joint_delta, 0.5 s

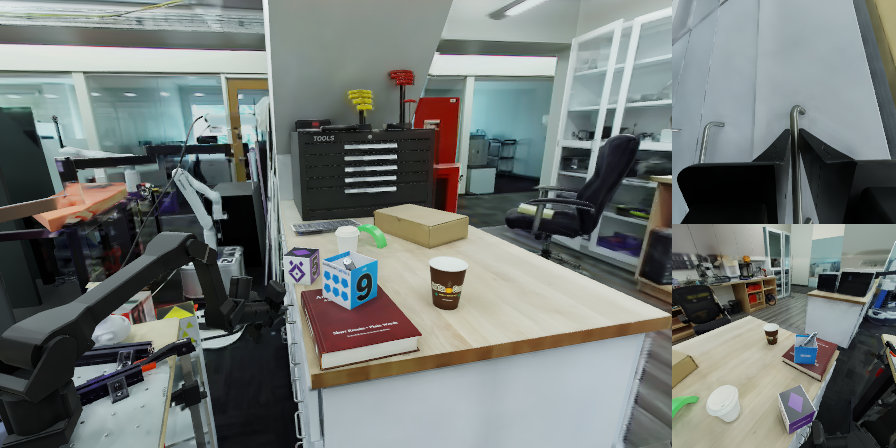R joints 53 170 91 55 23 -64, 414 433 -118, 82 43 -37, 44 -8 89, 5. Camera 246 -472 414, 35 90 -27, 93 -37 -3

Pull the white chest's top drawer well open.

R571378428252498720495
